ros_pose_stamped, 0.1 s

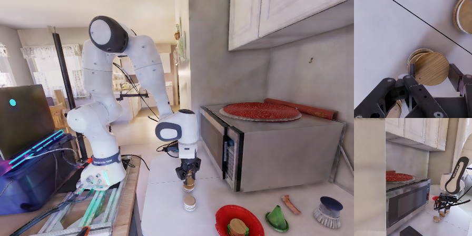R 393 -68 41, 1 1 -100, 83 56 2, 50. Camera 320 -645 523, 5 96 -28, 100 -6 -5
pose: {position: {x: 0.3934, y: -0.0685, z: 0.0412}, orientation: {x: 0.468, y: 0.883, z: 0.007, w: 0.004}}
gripper: {position: 0.0499}

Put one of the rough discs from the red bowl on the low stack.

pose: {position: {x: 0.3881, y: -0.0757, z: 0.0377}, orientation: {x: 0.472, y: 0.881, z: 0.001, w: 0.000}}
gripper: {position: 0.0347}
